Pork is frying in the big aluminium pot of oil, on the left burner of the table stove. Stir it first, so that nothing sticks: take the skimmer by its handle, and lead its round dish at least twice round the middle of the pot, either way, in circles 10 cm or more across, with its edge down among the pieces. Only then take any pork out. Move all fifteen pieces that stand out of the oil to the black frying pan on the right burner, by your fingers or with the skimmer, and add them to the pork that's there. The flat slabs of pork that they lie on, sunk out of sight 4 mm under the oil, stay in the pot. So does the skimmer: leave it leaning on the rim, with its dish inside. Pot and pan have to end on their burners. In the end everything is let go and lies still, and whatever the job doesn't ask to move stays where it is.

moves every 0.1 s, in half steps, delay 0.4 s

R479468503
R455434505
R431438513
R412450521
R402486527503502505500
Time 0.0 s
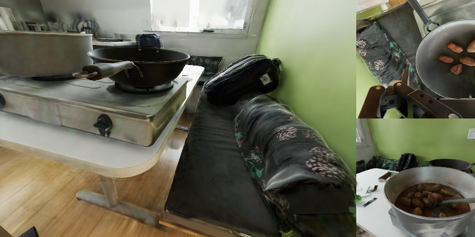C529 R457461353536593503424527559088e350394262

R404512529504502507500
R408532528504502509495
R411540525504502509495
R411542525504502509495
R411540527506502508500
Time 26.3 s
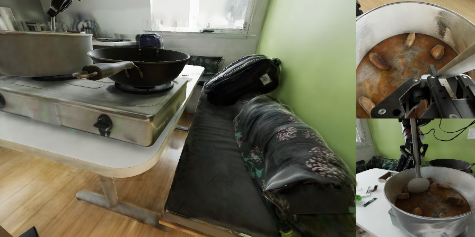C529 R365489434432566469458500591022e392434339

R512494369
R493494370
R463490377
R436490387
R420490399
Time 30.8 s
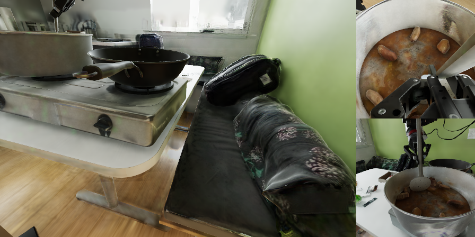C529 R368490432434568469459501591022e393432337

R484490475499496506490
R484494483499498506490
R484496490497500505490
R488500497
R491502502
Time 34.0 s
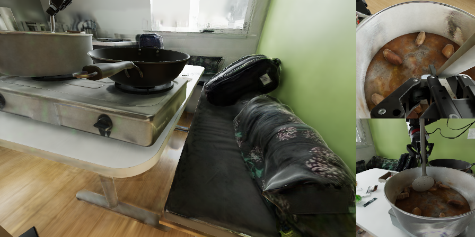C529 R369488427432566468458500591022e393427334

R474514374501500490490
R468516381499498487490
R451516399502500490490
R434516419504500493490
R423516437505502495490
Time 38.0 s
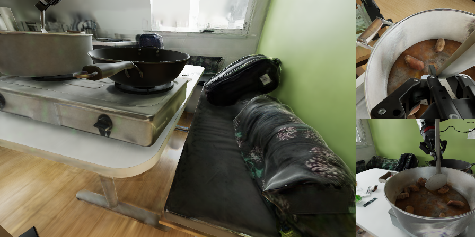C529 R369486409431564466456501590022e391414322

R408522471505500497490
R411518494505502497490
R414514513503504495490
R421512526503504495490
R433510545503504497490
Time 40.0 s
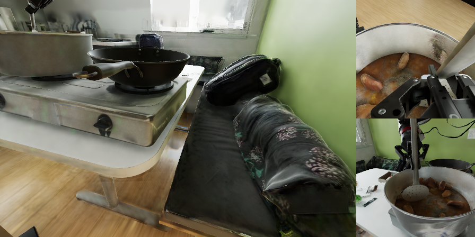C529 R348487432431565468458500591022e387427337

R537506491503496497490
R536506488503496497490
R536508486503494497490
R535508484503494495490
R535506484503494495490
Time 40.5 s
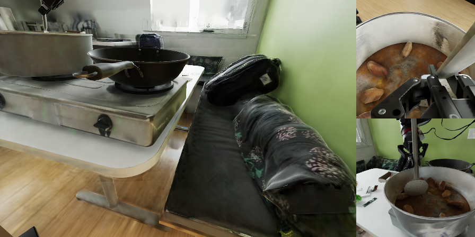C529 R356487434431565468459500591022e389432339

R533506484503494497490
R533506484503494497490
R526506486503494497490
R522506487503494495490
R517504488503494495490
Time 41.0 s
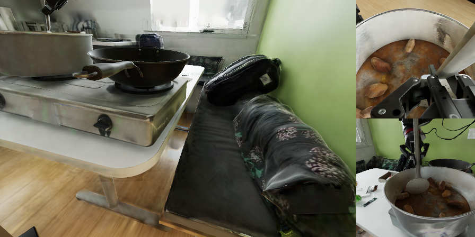C529 R360488433431565469459501591022e391432338

R515504489503494495490
R515504489503494495490
R515504489503494495490
R513502491503494497490
R508500492
R506498493
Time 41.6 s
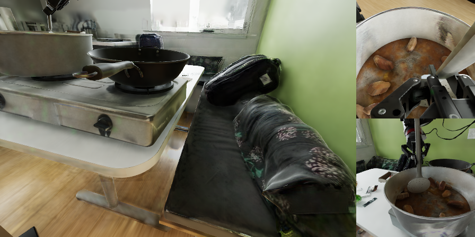C529 R362488432431565468459500591022e391432338

R503498497
hold
hold
R499504498
R499504498
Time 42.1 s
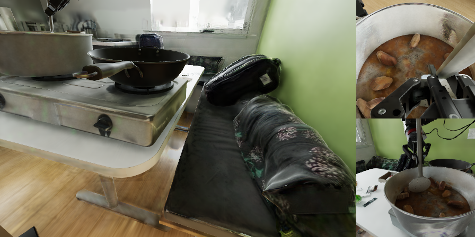C529 R363488431433566468456500590022e391431338

R499504498
hold
hold
hold
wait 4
R493492502501510494490
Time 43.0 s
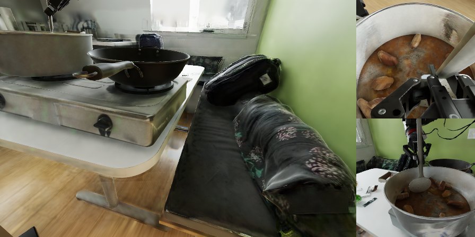C529 R363488430433566467456500590022e391429337

R487488501504518491490
R475478500506532483490
R463468493508542477490
R449474483504548474490
R440486475503552472490
R437502472503554472490
R439514472501554471490
R439520479501554471490
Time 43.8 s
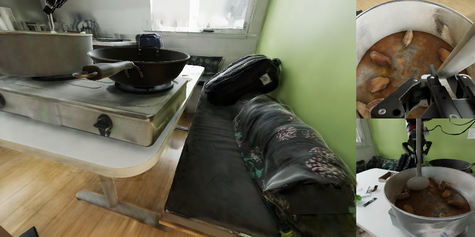C529 R360486432436574480470499595021e387419329

R440522485501554471490
R442522494499556473490
R445522498497554472490
R451522504495554470490
R454522511495552470490
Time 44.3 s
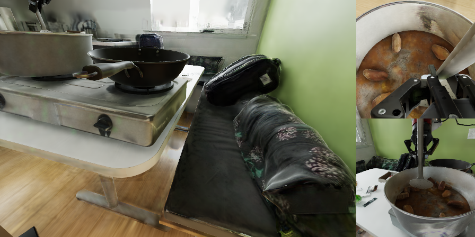C529 R350488429449586499499501600021e376404314

R456524518495552472490
R457524522494550474490
R453530521490544473490
R446534519489536470490
R443550523485524469490
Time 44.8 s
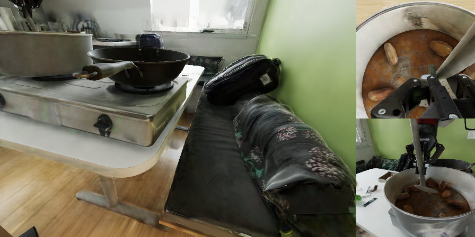C529 R342494428468594509531502595021e367399307

R441564529483514469490
R448576534481510468490
R459578541481508470490
R466562543485506480490
R470552544485506480490
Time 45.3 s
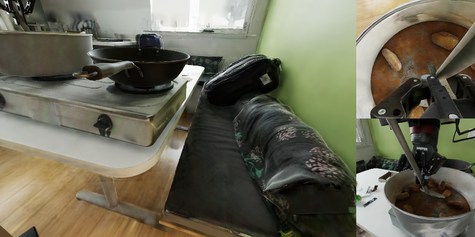C529 R336502426492599505548499588021e364401311

R473542543485506480490
R474538539485504478490
R470530536489504485490
R473528532494504492490
R478526531497504497490
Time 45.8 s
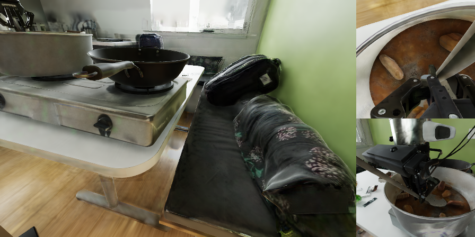C529 R333513427509599495550500587022e361408322

R479522528
R481516526500504500514
R482512524500502500509
R482500524500502500531
R480490522500502500523
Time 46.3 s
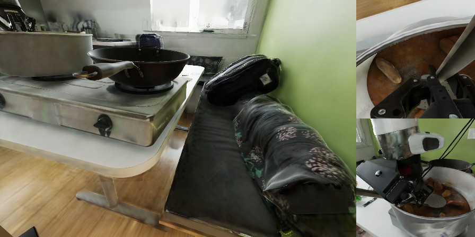C529 R332517429515598490550501587022e359412328

R478490521500502500518
R477496517498502500509
R476500515
R476504513
R476506513
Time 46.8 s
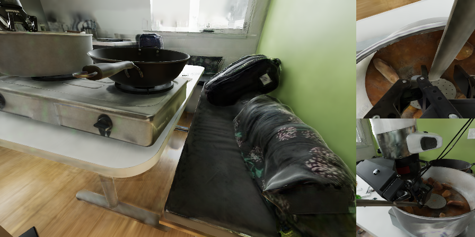C529 R332515430515598491551500586052e359413328

R478508515
R480508515
R486506515
R493504513
R500500508
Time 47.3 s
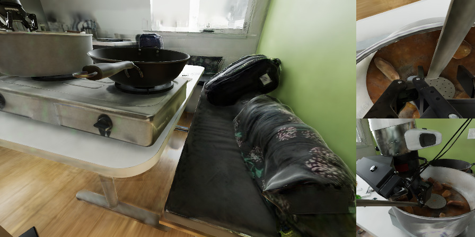C529 R331515430516598490550501586052e359413329

R503498503
R502496499
R501496496
R501496496
R501498496
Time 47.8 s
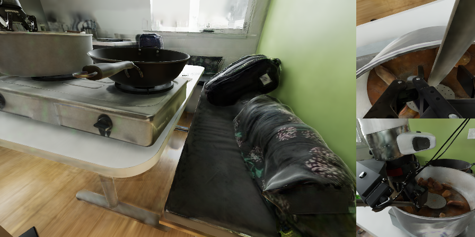C529 R329516432515598489551501586052e358416331

R501498496
R501498496
R501498496
R501498496
R501498496
R501498496
R501498496
R501498496
R501500494
R501500496
R501500496
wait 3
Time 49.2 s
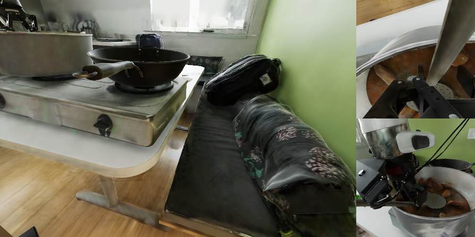C529 R329515432516598490551501586052e358415331

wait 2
R513496491
R525490482
R546482466503502503500
R561476454504502507500
R568476445508504510500
R567478439509504515500
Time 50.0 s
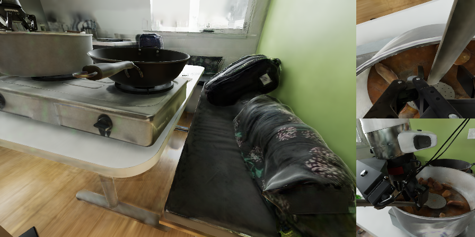C529 R331515431516598489551501586052e359414329

R566486434508504517507
R564492434508502517506
R562500433510502517506
R561504437511502515500
R561508437511504515500
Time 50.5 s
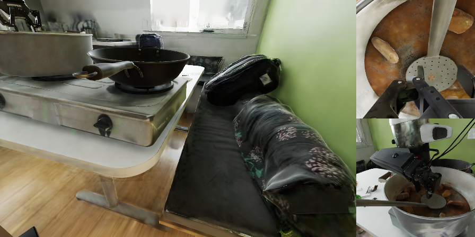C529 R344511422514599491555500584054e362406319

R560512441511504515500
R555516446511502515504
R546516456511502515500
R535514466511500513500
R517508482510500511500
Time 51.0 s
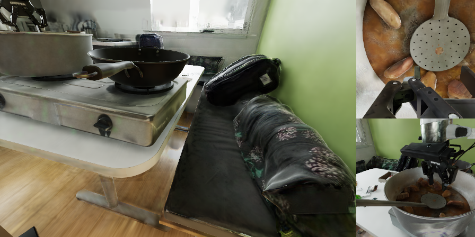C529 R358512410508599494558501581061e364399306

R511506488508498508500
R508504494506498508500
R507506496506498508500
R509504498506498508500
R508504500506498508500
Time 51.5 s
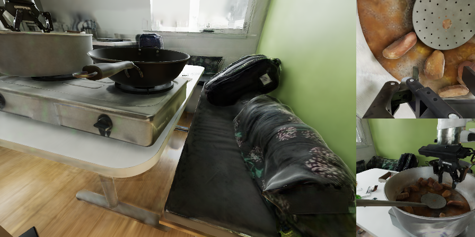C529 R366516402504600496560501580065e364396298

R508502502506498508500
R507502504506498508500
R507502504506498508500
R502500507506498508500
R498498510506498508500
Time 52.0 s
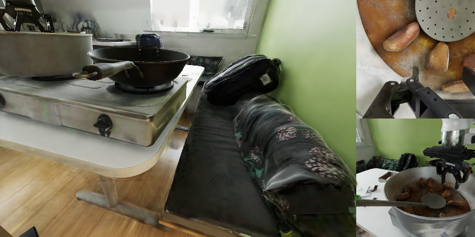C529 R369518399503600497560501580065e364395296

R495496513506498508500
R492494515507498506500
R494494517507498506500
R494494515507498506500
R495496511505498505500
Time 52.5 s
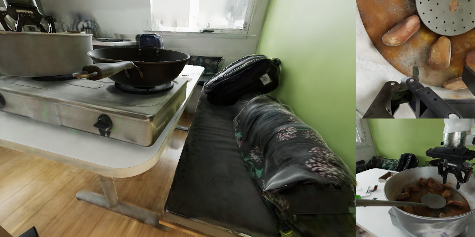C529 R371518398502600497561501579065e364395295

R498498508
R499500504
hold
hold
hold
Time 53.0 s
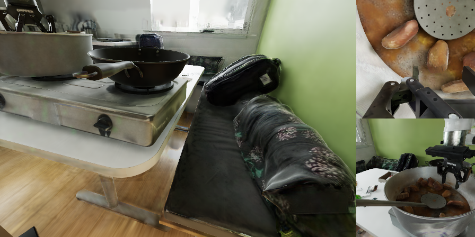C529 R370518400499600500560501580065e364395295

R498508500
R498512500
R498518500
R498520501
R497522503
R499524504
R499528506
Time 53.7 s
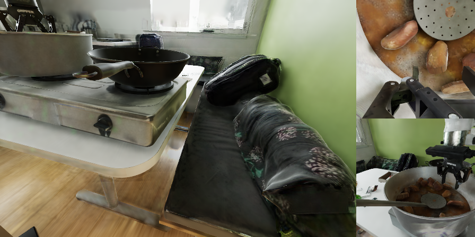C529 R370518399499600500560500580065e364395295

R499528506
R499530506
R500530506
R500524506
R500524506
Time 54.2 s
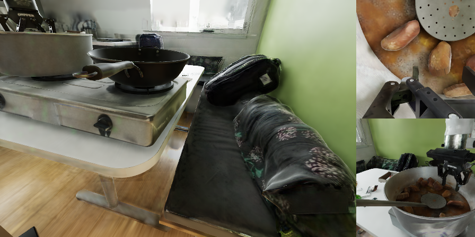C529 R370521399499600501560500580065e364395296

R502524507
R502526507
R502528507
R504530507
R504528507
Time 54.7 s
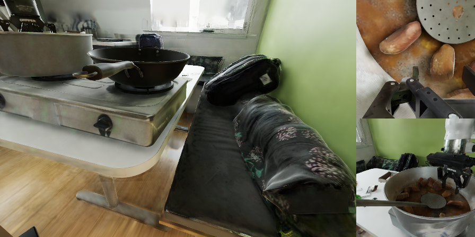C529 R369525399498600501560501580065e365396298

R504528507
R507528506
R507530506
R507530506
R507530506
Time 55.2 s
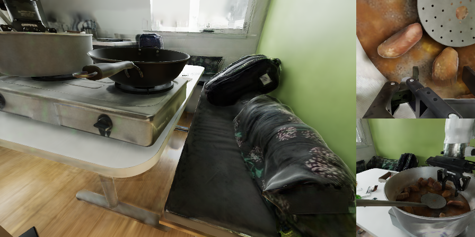C529 R369528399497600501560501580065e366396300

R509530506
R509524506498502493500
R509518506498502493500
R506512508
R506512508
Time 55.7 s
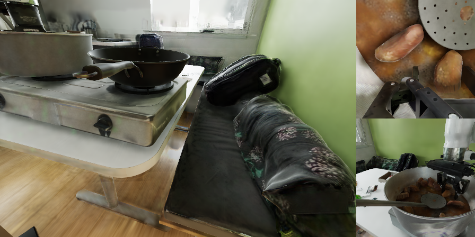C529 R369532399497600501559502581065e366397302

R506512508
R506512508
R504512507
R504512507
R500500500500500500500
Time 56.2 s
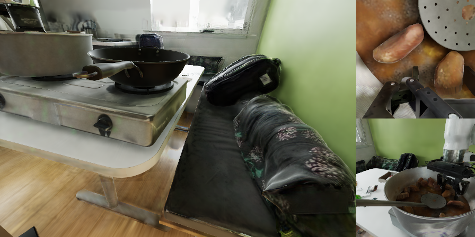C529 R369532399498600500559501580065e367397302

hold
R500498500
R499496498
R499496496
R499496496
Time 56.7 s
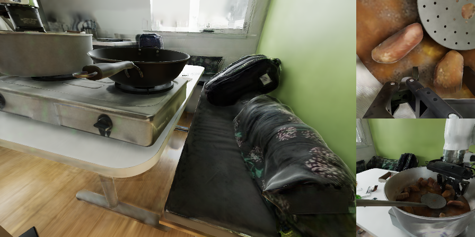C529 R369532399499600500560500580065e367397302

R499490496500500500460
R499486496500500502460
R500488498500500500460
R501492496500500502460
R500496494498500501460
R500498494498500501468
R500498494498500501470
R500498494498500501471
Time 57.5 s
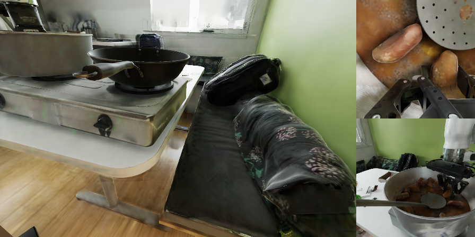C529 R369531399500600501560500580033e366397302

R500498494498500501471
R500498494
R500498494
R500498494
R500498494
R500498494
R500498494
R499498496
R499498496
hold
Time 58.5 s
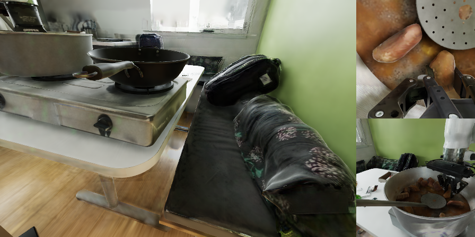C529 R369531399499600500560500580030e366397302

hold
hold
hold
hold
R502448500
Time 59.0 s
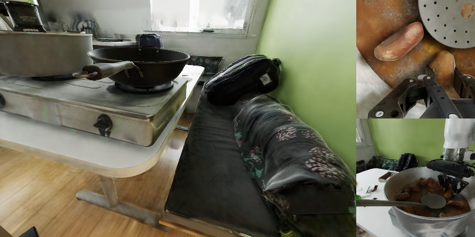C529 R369531398499600499560501580030e366397301

R506400500
R525358498502490499490
R544334499504480499490
R566340492506472500490
R580354487504468499490
R589380483504466499490
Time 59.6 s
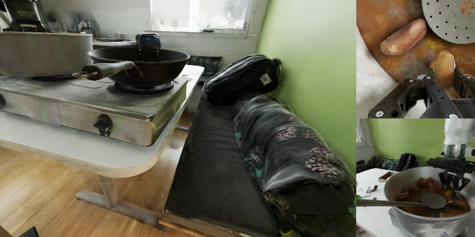C529 R370523397498600497559503581030e365396296

R590398486502468499490
R589422489502470500490
R587440491502474500490
R564462500502482500490
R566474498502482499490
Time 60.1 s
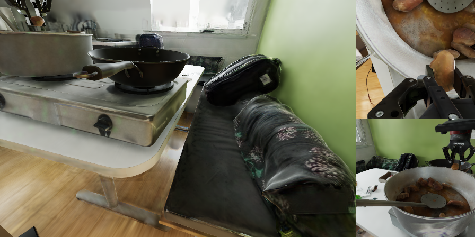C529 R384496392499600499541501591029e361393282

R571480497502480499490
R584488494500478498490
R595492491500478498490
R599502490500478498490
R601512490501478496490
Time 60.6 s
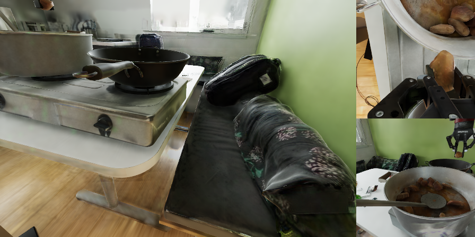C529 R397488389498600499527501596029e362392278

R600520494499478496490
R602528497500478494490
R605530502501478494490
R610532505502476492490
R612532506502476490490
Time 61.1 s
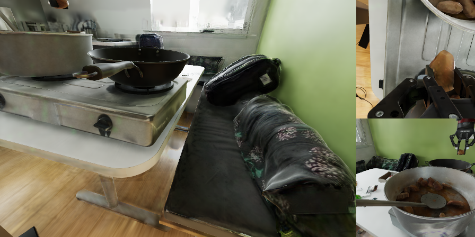C529 R412488383496600499512501599029e364392279

R614532504502476490490
R614532504502476490490
R615532502501476490490
R615534502501476490490
R614538504501476490490
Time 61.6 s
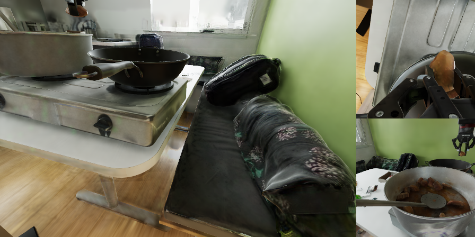C529 R427494378495600499497501600029e368393282

R610550505501476490490
R606558506501476490490
R593572507501476490490
R582580510502476492490
R566590515502476492490
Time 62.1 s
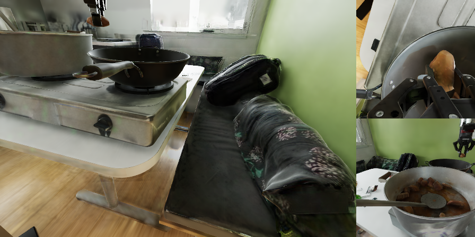C529 R443499374495600499482500598029e373394287

R553594518502478492490
R541594519502480492490
R531586518504482493490
R525574517503484495490
R521550516503490495490
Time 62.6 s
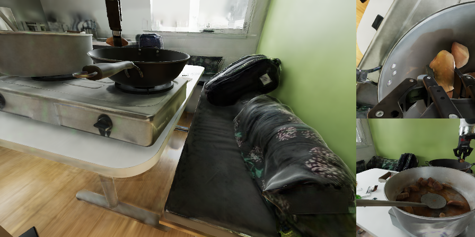C529 R454513372497600498467501594029e380397294

R521540516504494493490
R519534515506498493490
R517534515506498493490
R517534515504500493490
R517534513504500493490
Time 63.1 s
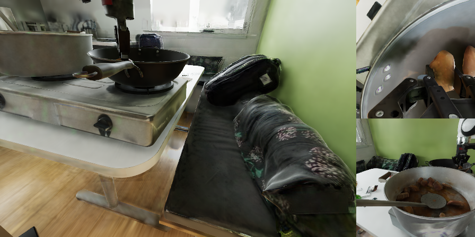C529 R456525373496600497458502591029e384399300

R517532515504500493490
R517532515504500493490
R515530514504500493490
R515522514504500493517
R515516516505500495517
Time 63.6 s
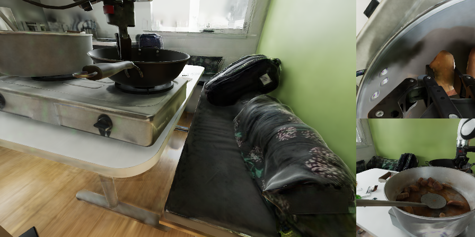C529 R456529373497600497458501591029e385400302

R515510516505500495517
R515508516506500493510
R517508515504500493500
R515508514504500493500
R515510514504500493500
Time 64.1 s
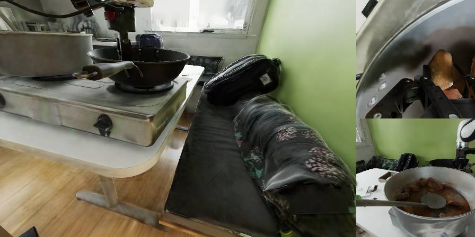C529 R456531373497600497458501591046e386401303

R512510511503500495500
R509510506
R505506503
hold
hold
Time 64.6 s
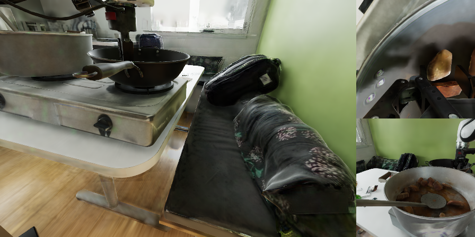C529 R457532374499600499458500591047e386401303

hold
hold
hold
hold
hold
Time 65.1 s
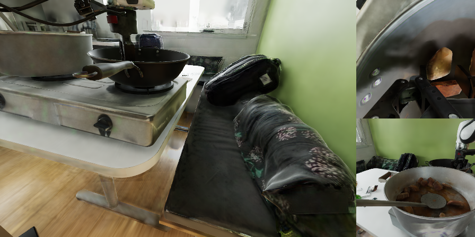C529 R458533375499600500458500591047e387402304

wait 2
R500468500
R498442500
R481400501498496500500
R461368498497492503500
R434366502497484503500
R413378503497480503500
R398410503497476503500
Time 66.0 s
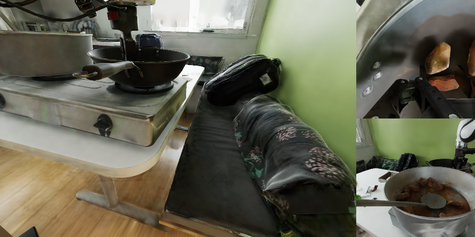C529 R459528376501600500458500591047e385400301

R394438502497476503500
R419470494497482503500
R420478490497482503505
R418476492497480505505
R433482489497484505500
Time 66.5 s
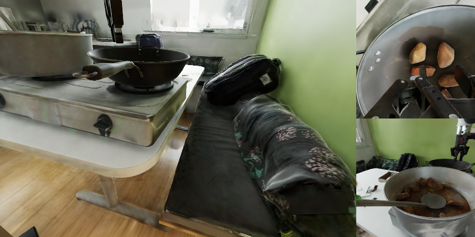C529 R447506380501600501448500585047e376395292

R423474493497482503500
R417470494497480503500
R432478491497482503500
R423472493497480503500
R417470494497478503500
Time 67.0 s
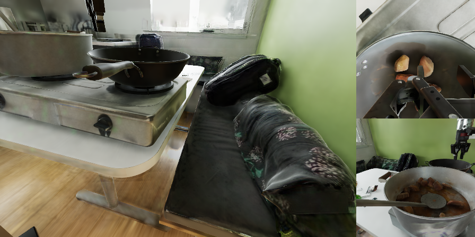C529 R436501381501600500441500581052e371394287

R434478492497482503500
R426474492497480503500
R419472492497478503500
R434478492497482505500
R425476494497480505505
